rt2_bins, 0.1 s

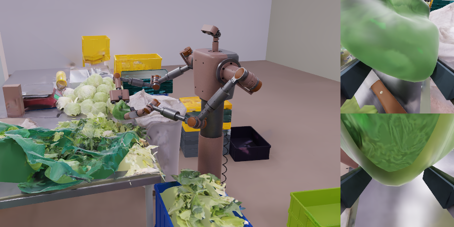R 560 -392 77, 6 66 -75, 100 -7 1, 70. L 534 -225 77, 22 -88 -43, -97 -25 1, 70. Camera 942 1740 825, -32 -88 -34, -94 34 0

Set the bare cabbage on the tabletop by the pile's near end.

0 128 127 126 128 128 128 36 128 127 126 128 128 128 31
